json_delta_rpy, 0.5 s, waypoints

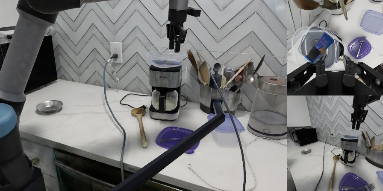R 618 -334 351, 7 7 -100, -68 -72 -10, 42. Camera -380 -649 544, 84 39 -37, 42 -91 0

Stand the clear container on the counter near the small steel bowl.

{"arm": {"position": {"x": 0.2, "y": 0.1, "z": -46.0}, "rotation": {"roll": 0.0, "pitch": -0.1, "yaw": -0.1}}}
